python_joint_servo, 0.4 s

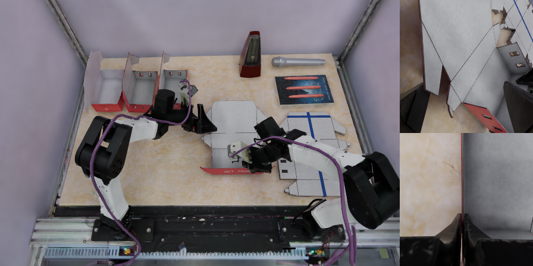R joints 31 80 42 -34 -26 -55, 197 -128 49, -1 53 -85, 100 1 -1, 2. L joints -22 106 54 20 43 -20, 357 27 90, 30 -86 -40, -57 -50 65, 89. Camera -165 19 969, 49 3 -87, 0 -100 -4
right.servo_j([0.550, 1.395, 0.731, -0.585, -0.453, -0.961])
right.gripper.move(0.002)
left.servo_j([-0.385, 1.857, 0.946, 0.342, 0.753, -0.353])
left.gripper.move(0.089)

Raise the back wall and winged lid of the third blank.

right.servo_j([0.550, 1.395, 0.731, -0.588, -0.453, -0.961])
right.gripper.move(0.000)
left.servo_j([-0.415, 1.725, 0.813, 0.401, 0.869, -0.074])
